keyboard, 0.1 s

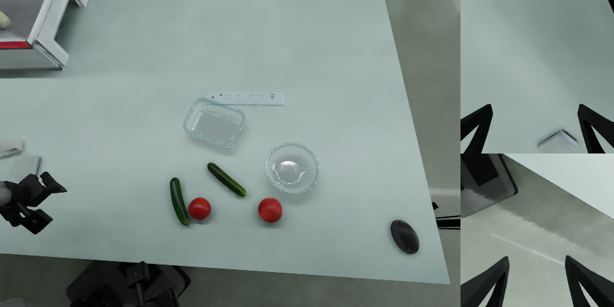R -198 633 -168, -1 100 0, 90 1 43, 57. L -549 618 82, 0 100 -1, -68 -1 -73, 89. Base. Camera 758, -6 94 33, 100 6 0

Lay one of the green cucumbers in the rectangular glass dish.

R> x1 B 5 -2 0.4
